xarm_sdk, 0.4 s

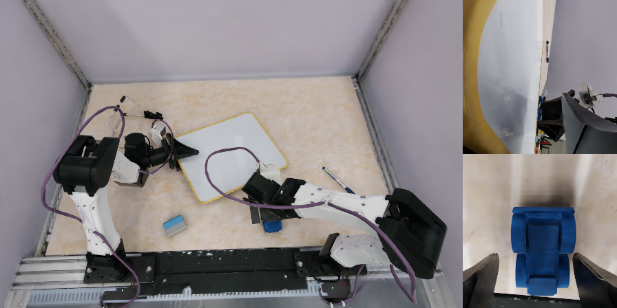R 145 -141 34, 34 5 -94, 12 -99 -1, 77. L 354 101 61, 41 -89 -19, 10 -17 98, 40. Camera -115 -33 874, 50 0 -87, -3 -100 -2
right.set_servo_cartesian([145.3, -140.6, 33.8, -179.3, -20.3, 6.4])
right.set_gripper_position(692)
left.set_servo_cartesian([353.8, 101.3, 61.1, 101.2, 0.8, 25.1])
left.set_gripper_position(361)

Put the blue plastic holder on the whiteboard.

right.set_servo_cartesian([141.6, -146.6, 24.2, -180.7, -19.3, 7.4])
right.set_gripper_position(650)
left.set_servo_cartesian([358.7, 97.9, 60.3, 110.9, 0.3, 25.7])
left.set_gripper_position(447)
